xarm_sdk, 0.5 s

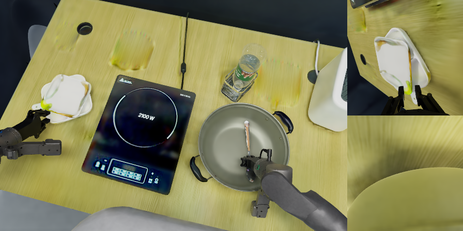R 369 -174 14, 40 9 -91, -23 97 0, 6. L 325 489 75, 71 -5 -70, -70 4 -71, 21. Camera 131 21 884, 34 9 -93, 25 -97 0
right.set_servo_cartesian([368.9, -174.2, 14.3, -179.8, 24.4, -166.7])
right.set_gripper_position(74)
left.set_servo_cartesian([325.0, 488.9, 74.8, -134.4, -0.4, -93.8])
left.set_gripper_position(246)

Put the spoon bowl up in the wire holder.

right.set_servo_cartesian([368.1, -173.3, 40.7, -179.8, 24.4, -166.7])
right.set_gripper_position(0)
left.set_servo_cartesian([325.0, 488.8, 74.8, -134.4, -0.3, -93.8])
left.set_gripper_position(239)
